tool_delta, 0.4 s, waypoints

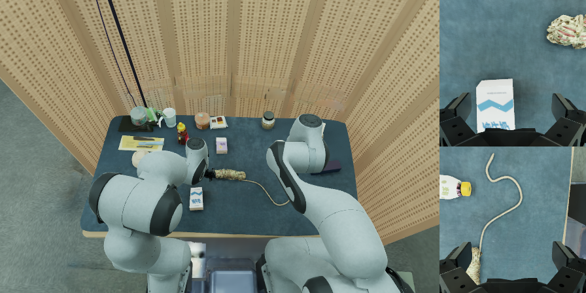R 280 916 478, 0 100 -1, 1 -1 -100, 85. L -88 1116 533, 0 100 1, 100 0 3, 85. Camera 1229, 0 84 55, 100 0 0

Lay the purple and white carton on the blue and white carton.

L632557494501499500499
